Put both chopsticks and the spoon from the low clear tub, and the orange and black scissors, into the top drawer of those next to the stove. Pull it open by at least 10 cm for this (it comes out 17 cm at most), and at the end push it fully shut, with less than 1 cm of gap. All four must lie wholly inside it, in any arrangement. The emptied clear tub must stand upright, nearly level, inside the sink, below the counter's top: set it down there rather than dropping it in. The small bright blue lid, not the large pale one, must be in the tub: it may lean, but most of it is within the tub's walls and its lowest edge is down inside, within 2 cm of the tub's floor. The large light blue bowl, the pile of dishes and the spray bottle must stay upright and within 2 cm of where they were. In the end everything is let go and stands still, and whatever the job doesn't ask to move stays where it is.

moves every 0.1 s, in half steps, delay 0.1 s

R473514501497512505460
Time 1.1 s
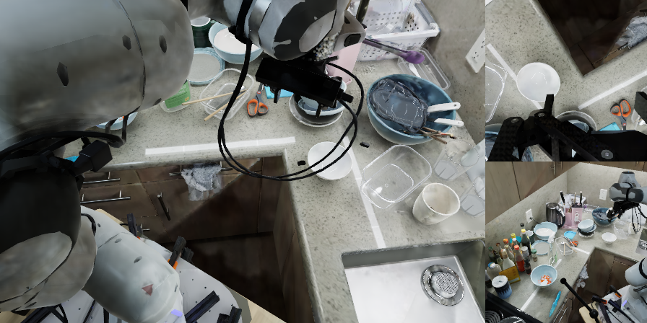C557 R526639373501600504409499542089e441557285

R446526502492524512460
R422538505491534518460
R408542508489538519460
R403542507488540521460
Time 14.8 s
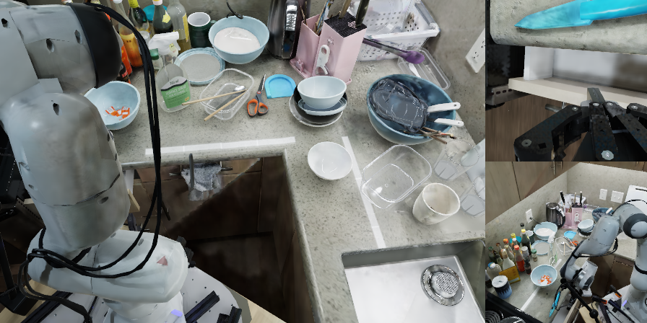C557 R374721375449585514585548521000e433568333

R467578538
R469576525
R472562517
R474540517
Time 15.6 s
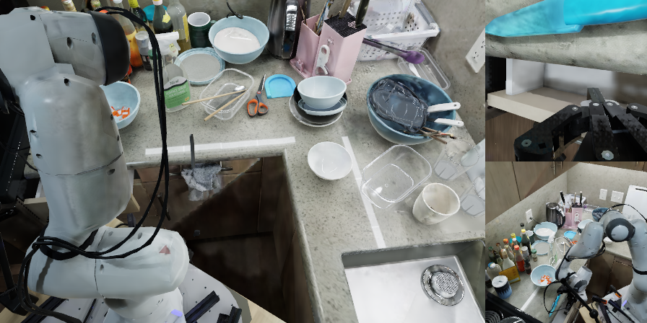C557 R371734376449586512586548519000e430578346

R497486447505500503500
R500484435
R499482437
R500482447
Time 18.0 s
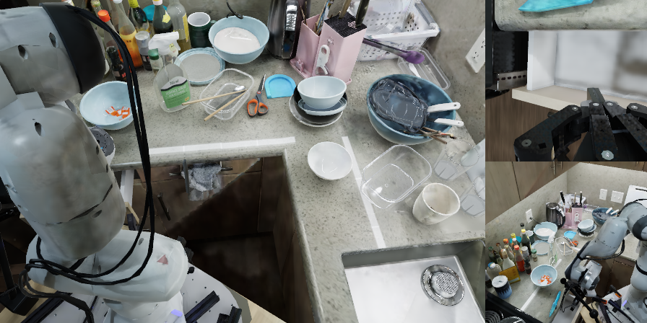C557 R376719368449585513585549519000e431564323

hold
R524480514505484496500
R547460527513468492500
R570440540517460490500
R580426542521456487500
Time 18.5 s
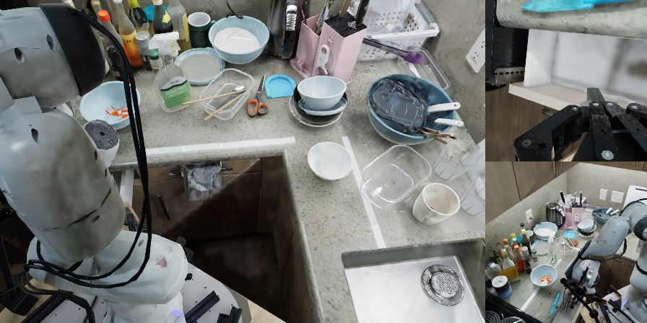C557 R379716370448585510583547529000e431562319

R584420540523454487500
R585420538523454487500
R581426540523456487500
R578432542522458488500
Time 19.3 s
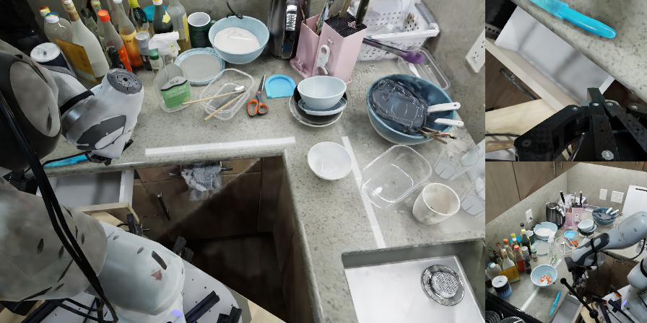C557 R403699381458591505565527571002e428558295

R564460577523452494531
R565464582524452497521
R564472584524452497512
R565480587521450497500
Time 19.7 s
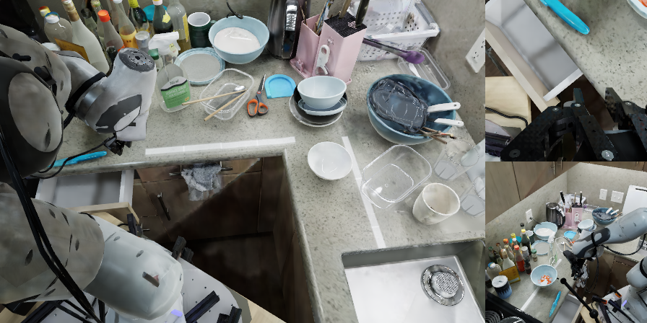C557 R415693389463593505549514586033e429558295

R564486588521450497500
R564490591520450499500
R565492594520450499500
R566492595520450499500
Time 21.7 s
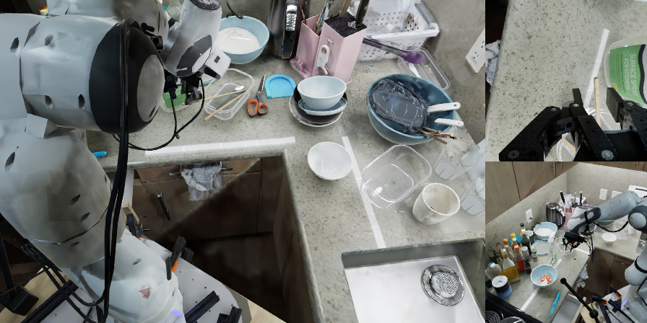C557 R456685427474596513464478590034e449562319

R524508540506484502500
R525508538506484502500
R525508538506484502500
R521510533506486502500
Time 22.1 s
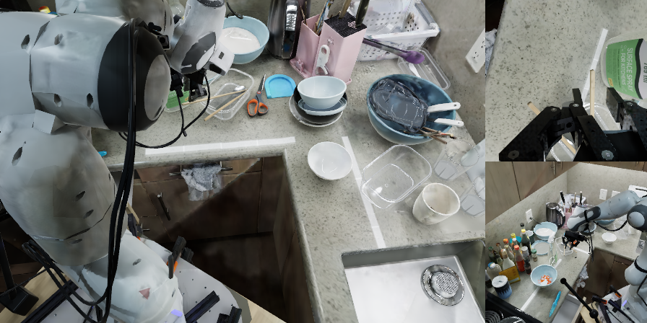C557 R458684429474596514459476588034e450562320

R516510530503490502500
R514512526503492502500
R512512525503492502500
R510512524503494502500
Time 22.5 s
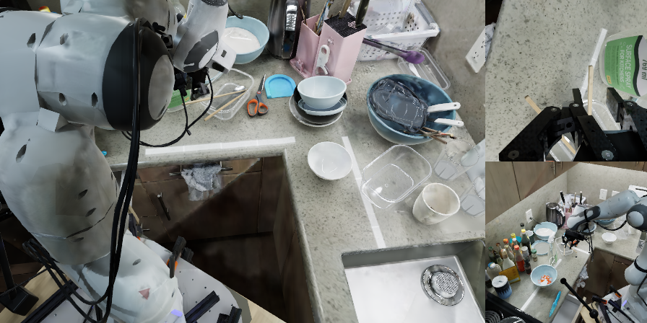C557 R459684430474596514457476587034e451563321

R510510524503494502500
R510510521503494502500
R506508516
R501506510
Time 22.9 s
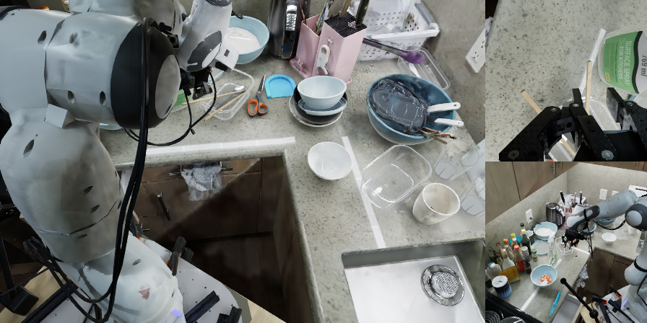C557 R461685432473595514455474585034e453564322

R497502505
R494498501
R496496499
R498496499
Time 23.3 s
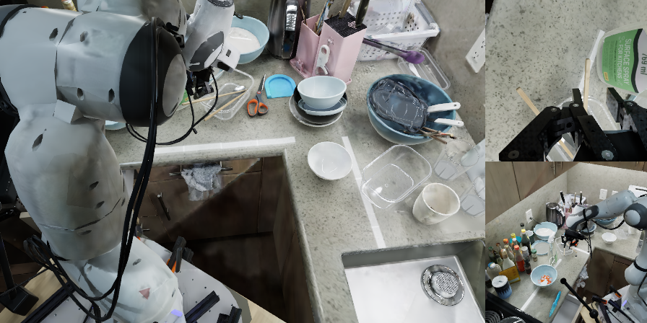C557 R461686433472595514454474585034e454564324

R501496498
R502496497
R502496497
R501496496
R499496497
R499496497
R499498497
R498500496
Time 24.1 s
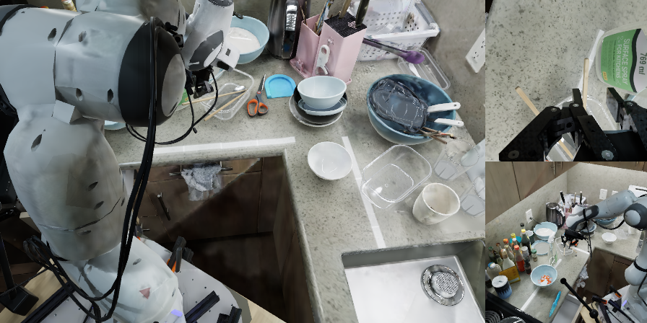C557 R461686434473595515454474585034e454564324

R498502496
R499502494
R498502496
hold
hold
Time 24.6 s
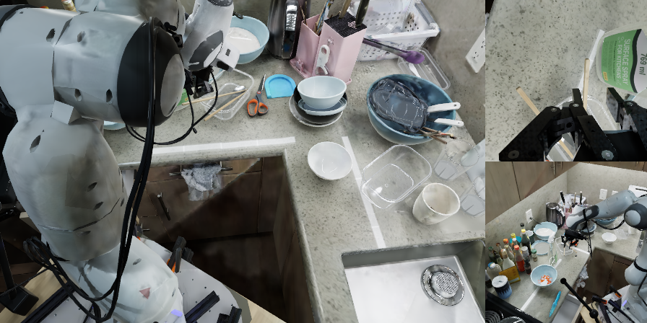C557 R461686433473595515454474585034e454564324

hold
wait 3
R492528509511504505500
R483556518522508510500
R482568517524506511500
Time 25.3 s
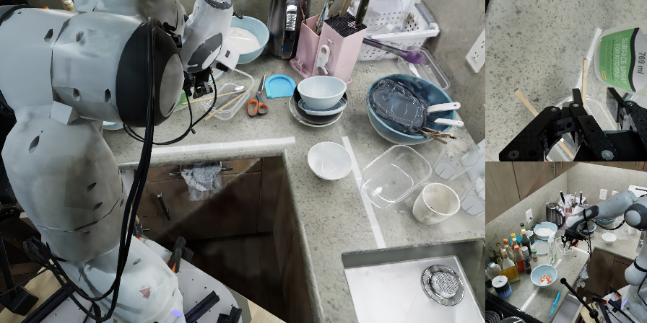C557 R460686434472594518457470585034e453564324

R482572512516500508500
R486568514509496504500
R488552518505494503500
R489542519503494502500
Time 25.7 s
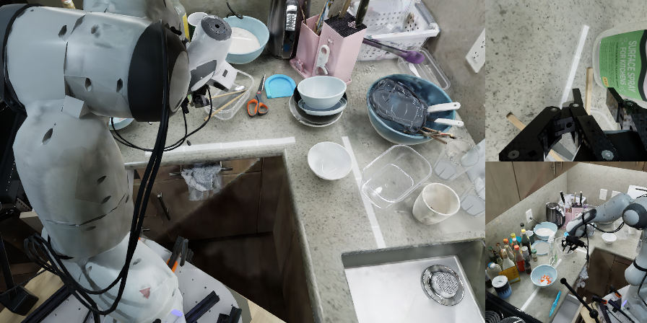C557 R457695434470592527461463584034e455566327

R489534519503494502500
R489530519503496502500
R489526519503496502500
R491524518502494504500
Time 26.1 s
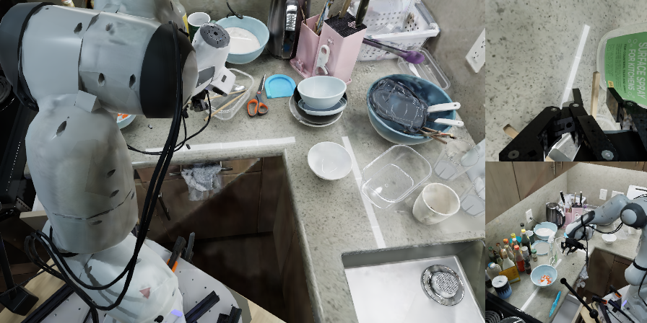C557 R456700435470592527461462584034e456567329

R492520516502494504466
R493514517503494502466
R495510518503494502470
R495508518503494502480
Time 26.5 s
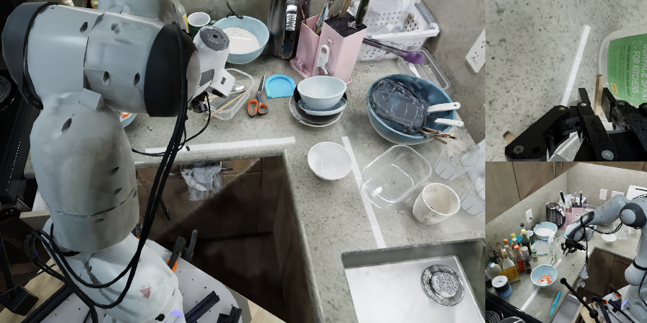C557 R456701435470592527460462584011e457568330

R495508518503494502489
R495510518502496504494
R496508517501496503494
R497508512501498503494
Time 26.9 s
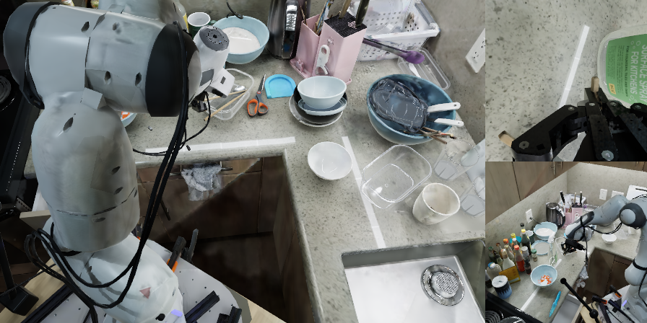C557 R456701436470591527460462583006e457568331

R497508508
R499508502
R501508498
R501506496
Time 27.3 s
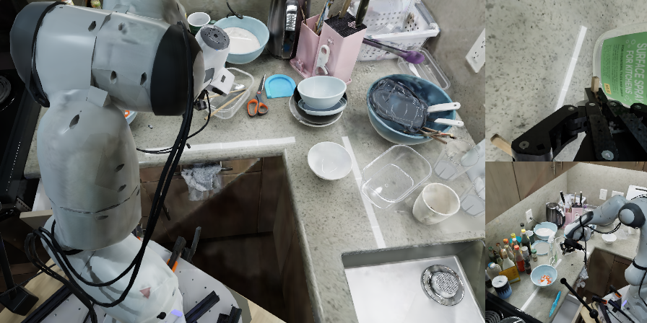C557 R455701438469591528459461582006e458569332

R497478491
R493450486
R481424478
R470396470
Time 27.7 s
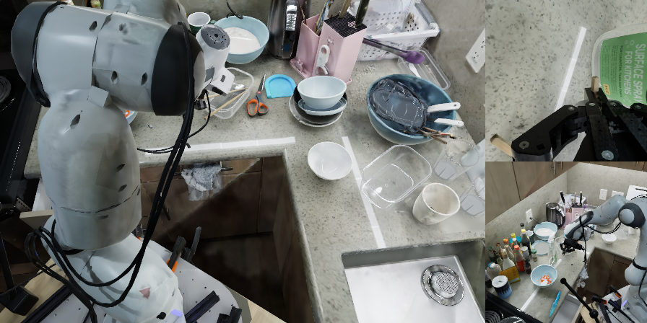C557 R455701438468591527459461582006e458569331

R452378456
R441370441
R455400441498504496494
R475434444496506495494
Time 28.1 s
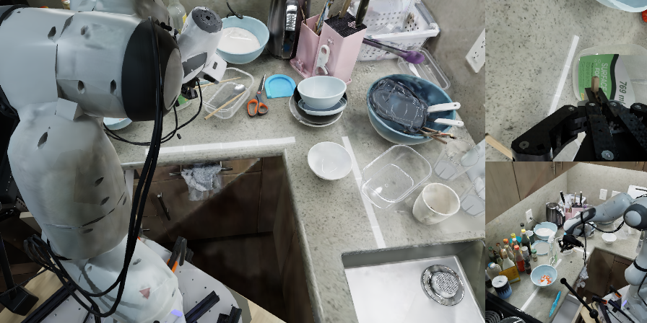C557 R448688437466590528458459581006e452564324

R492464454496506495494
R500480464495506497494
R500484471497506498494
R500484476497506498494
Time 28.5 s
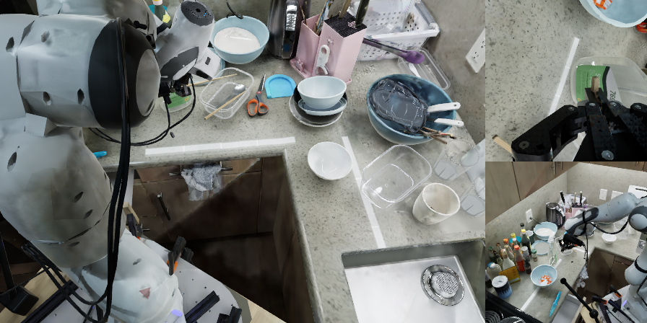C557 R446683433467590527457460581006e447561318

R502480479
R501480484
R501484491
R501492496
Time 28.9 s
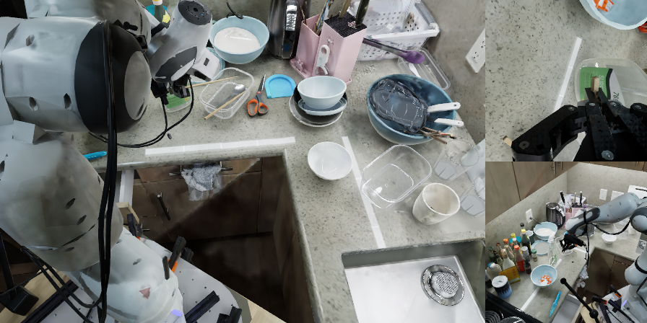C557 R446682431468591527459461583006e445561316

hold
R501504503
R499506504
R501506506
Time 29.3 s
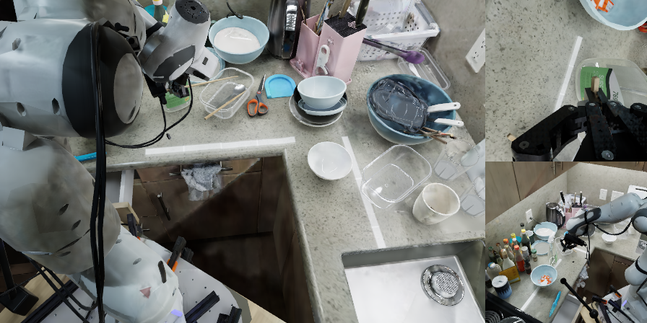C557 R446680430469591527459462583006e444560314

R498504506
R498504506
R498504506
R500504507
R501504506
R502502508
R502500508
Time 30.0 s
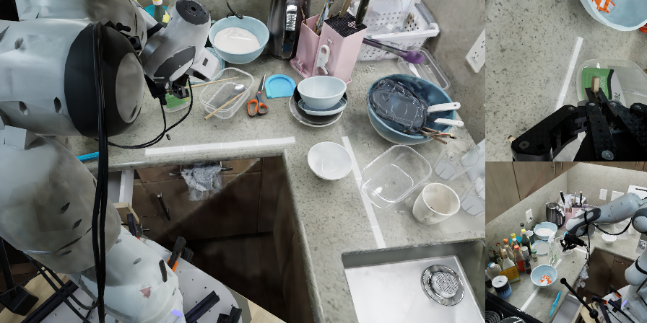C557 R446681430468591526459462583006e444560315

R502498508
R503498507
R502498504
hold
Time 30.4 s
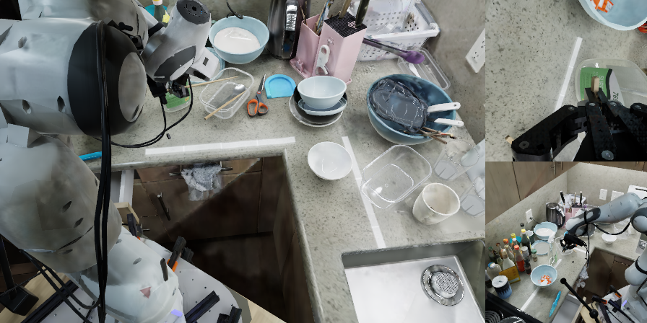C557 R446681430468591527459461583006e445560315

hold
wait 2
R496500471498486499494
R491498441497472498494
R487496412492462497494
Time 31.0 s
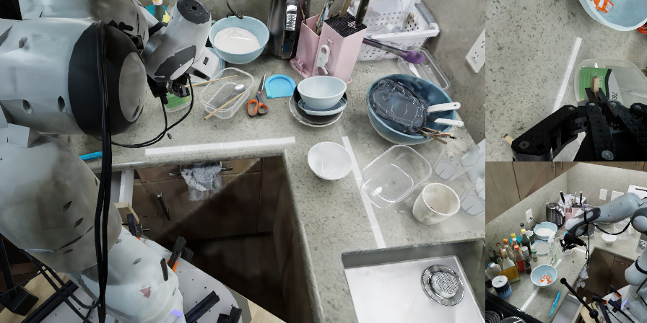C557 R445681430467591526456461581006e445560315

R486490392491458496494
R485484379489456495494
R486482373490456493494
R488484371491456492494
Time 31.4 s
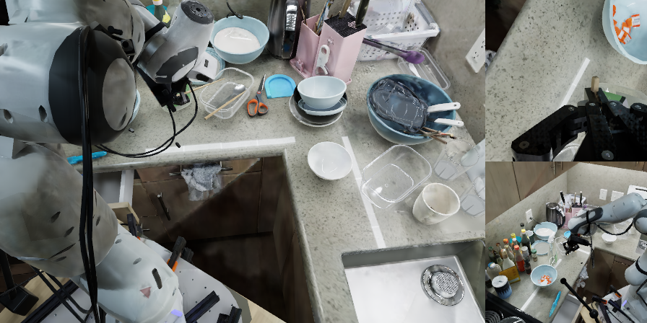C557 R442681419463591515440464571006e442559311

R490486371491456492494
R490486371489454491494
R489486372489454491494
R488486374491456492494
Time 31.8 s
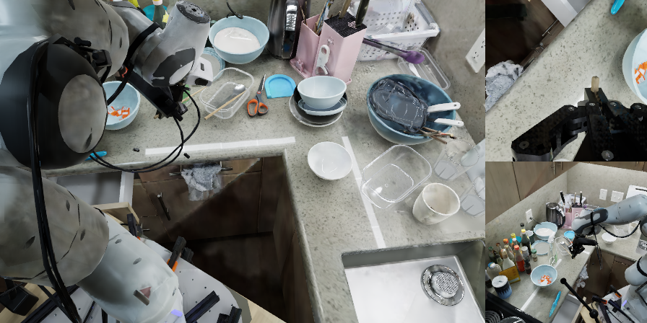C557 R440680404462593502424468557006e437558303

R485488375491456492494
R488488374491456492494
R488488374491454492494
R490488375491454492494
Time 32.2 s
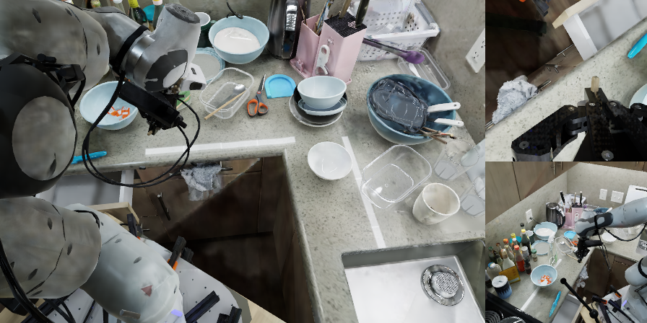C557 R437679389465593490413471539006e432558295

R490488375493456493494
R491488376493456493494
R493488377493456493494
R493488377491456492494
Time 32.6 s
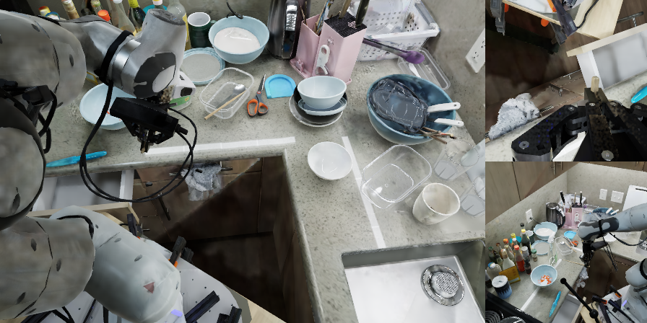C557 R434678374470593478405473519006e427559287

R493488377493456493494
R492492379493454493494
R493496382494454491494
R492504393491452492494
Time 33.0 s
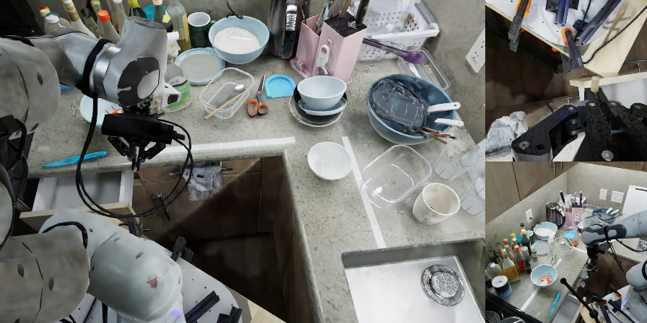C557 R431677360477592467403475497006e424561277

R491512405488452492494
R491520424484450494494
R490526436480450494494
R488532449477450494494
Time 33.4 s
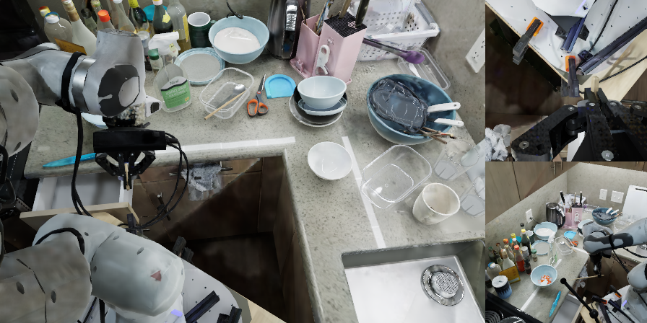C557 R428678348488590458407475474006e423562271

R486538457474450495494
R485542466472448495494
R482542476471448497494
R476552493478460497494
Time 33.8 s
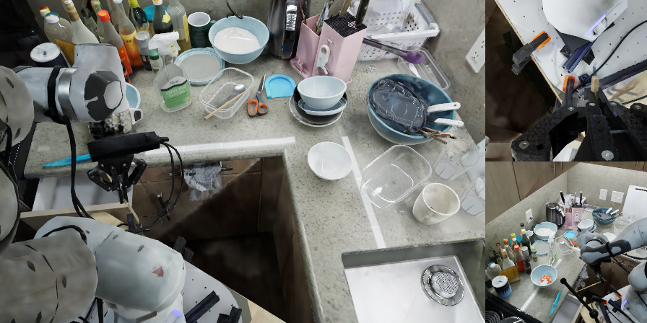C557 R426684342502585447416473454006e425561277

R469562506484470499494
R468574519489482498494
R468580527493490496494
R465584534497496493494
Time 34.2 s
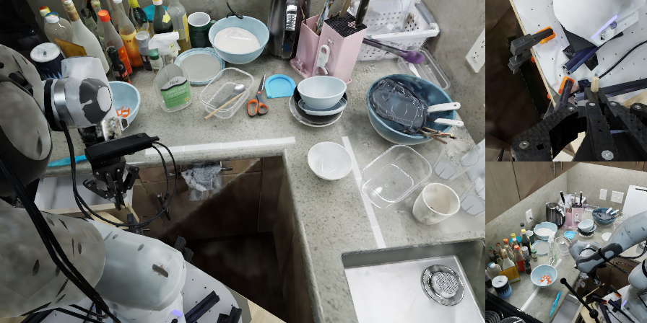C557 R421694343512581443425470442006e429559294

R463584540497500493494
R460580545504504493494
R455578552511508495494
R454572558518510495494
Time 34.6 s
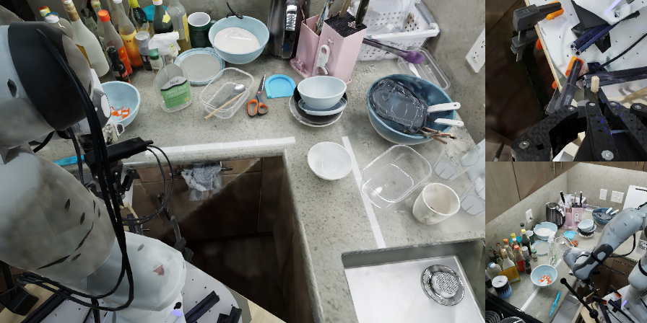C557 R416704348514582445425472440006e433559309

R453566560523512494494
R452560561527512492494
R450558560530512491494
R448556559530512491494
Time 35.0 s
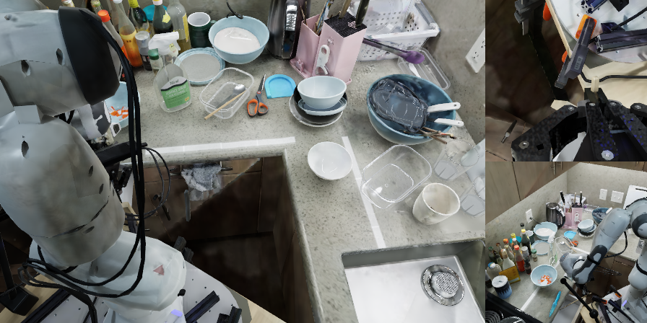C557 R410715357513588455422481440006e436563321

R447558558529512493494
R448558559531514494494
R452560561531514494494
R447562554531516497494
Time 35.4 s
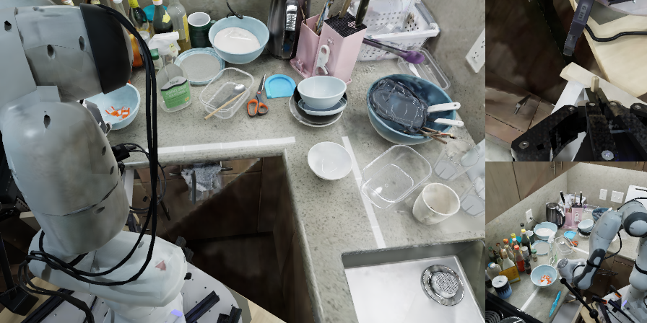C557 R402723367514594470419493442006e437566330

R442562548529518500494
R431562531529524510494
R424560516528528519494
R427558504526530522494
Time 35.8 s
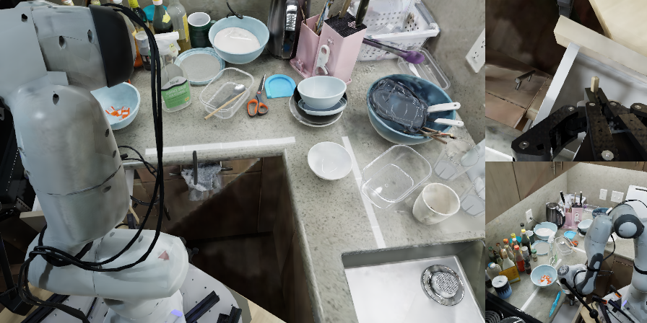C557 R391733375508599486414499449006e433573340

R438552495523528523494
R452544489519524518494
R469538489517518514494
R480532491515512510494
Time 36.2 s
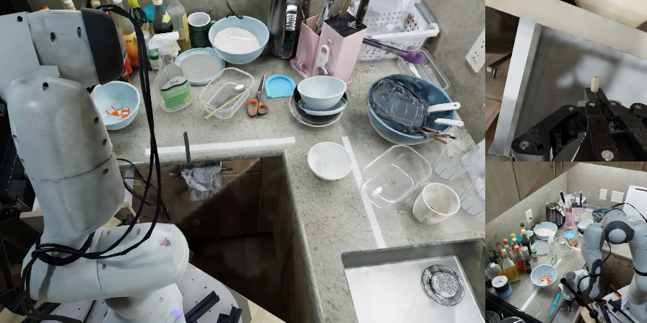C557 R383740375497600496409495458006e427578345

R487528494513508506494
R492522494511506505494
R492518494509506504494
R491516496509506504494
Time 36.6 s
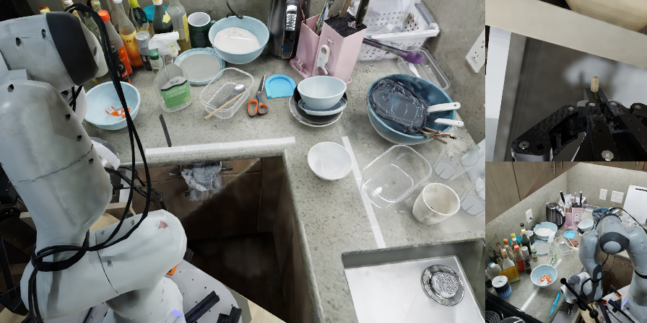C557 R382745375493600503408495461006e417582345

R493510496505506503494
R494510494
R498510496
R500508500
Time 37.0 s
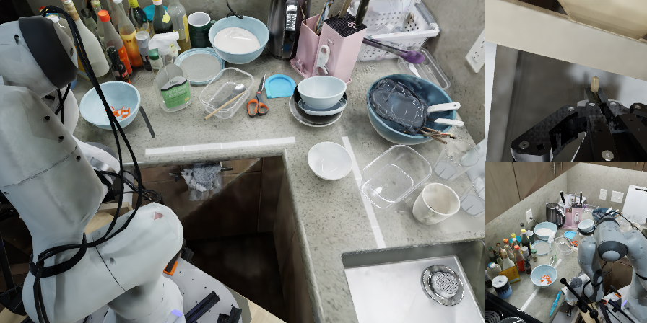C557 R381747375492600506408495461006e410584344

R498508499
R496504499502504501518
R494502498502504501518
R492498497502504501517
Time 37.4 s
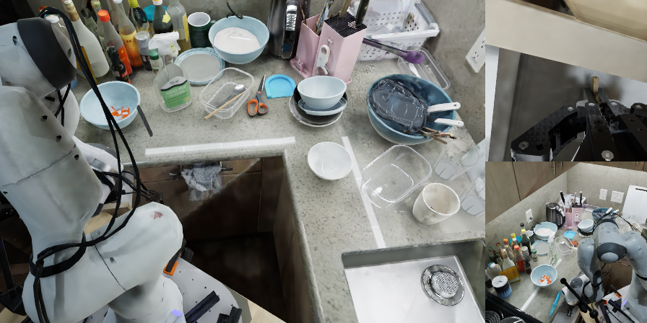C557 R381749375492600506408495461012e408585344

R493498496499504502507
R495498497
R497498498
R497498498
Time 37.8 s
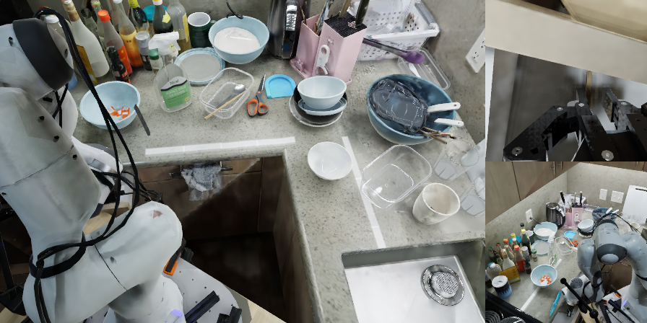C557 R381749375492599507408495462025e408585344

R497498498
R497498498
hold
hold
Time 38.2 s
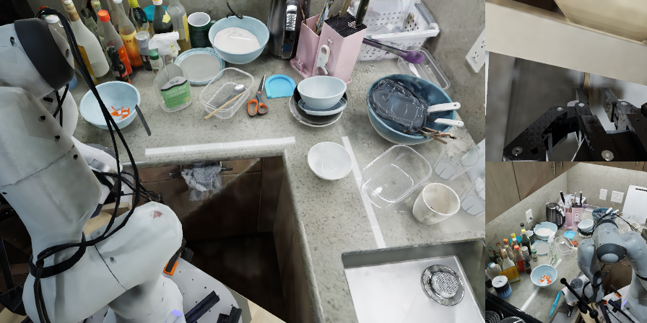C557 R380749375492599506407495463025e408585344

hold
hold
hold
hold
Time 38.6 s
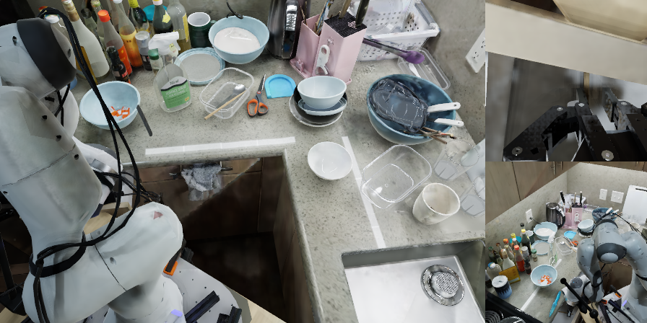C557 R380749375491599506407494463025e409585344

R508450498497504493500
R514406497492508490500
R516402501495508489500
R536370507496512488500
R554356498493512486500
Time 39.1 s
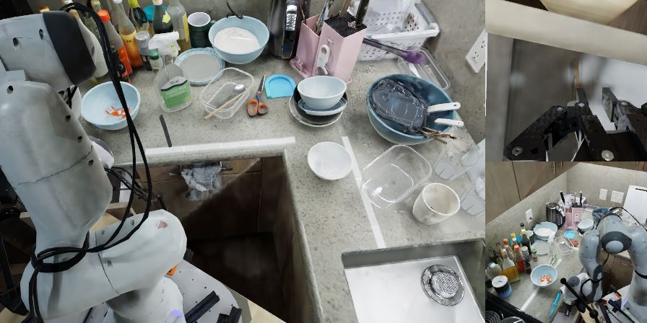C557 R379741376494600503406495467025e419578342

R573348496490518486500
R593346502491522489500
R611352507495526489500
R616360510497528491500
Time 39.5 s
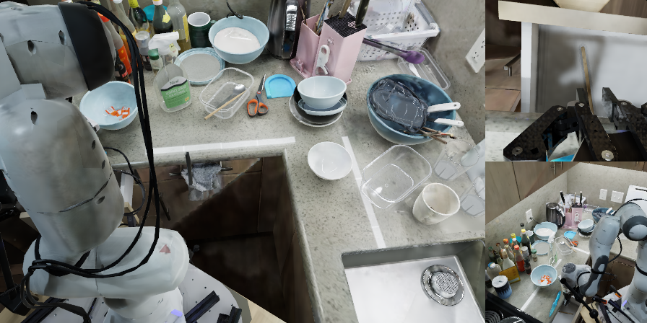C557 R386720380498600498402497479025e432566326

R615376515498528492500
R610388519497526493500
R602410520498524496510
R593430524496522499510
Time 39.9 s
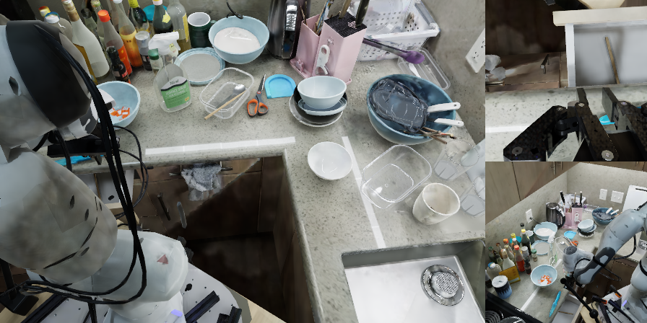C557 R402702384501600496400501495026e432559306

R585446528493522503507
R579458534492520504500
R574468540492520504500
R575474543493518507500
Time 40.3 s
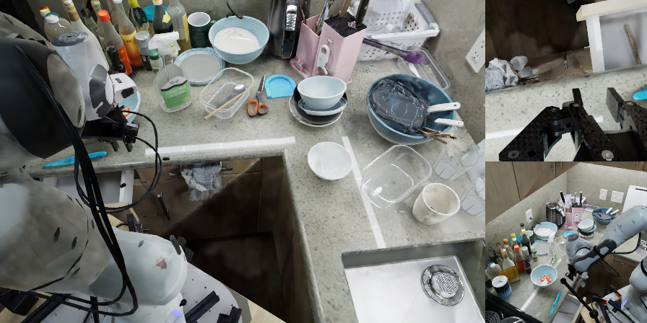C557 R416694389502600494400502507034e433558299

R575480546491518506500
R576484548491518506500
R575490550491518506500
R575492553491516506500
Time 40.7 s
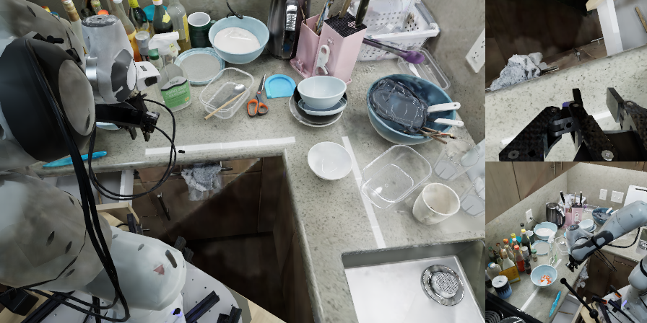C557 R428690395499600492402501519034e435558302

R577494554489516505500
R579494555489516505500
R580494556489516505500
R580494556491518503500
